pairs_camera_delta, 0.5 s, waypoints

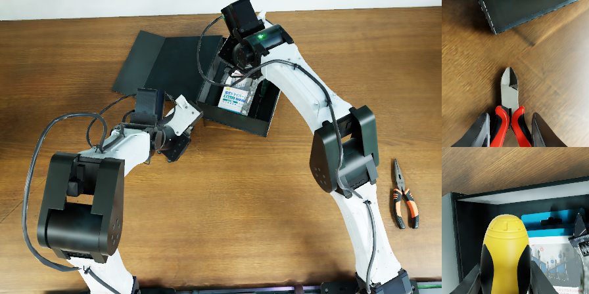R 37 -214 966, -16 -13 98, 83 51 21, 30. L -96 -25 981, 33 -2 94, 75 62 -25, 30. Camera 924, 0 -36 -93

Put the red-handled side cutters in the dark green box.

R: position x=+7 y=+12 z=+54 rotation rx=-2.3 ry=+3.5 rz=+2.7 grip=-30 | L: position x=+0 y=-10 z=-21 rotation rx=-0.2 ry=+0.0 rz=+0.0 grip=-30
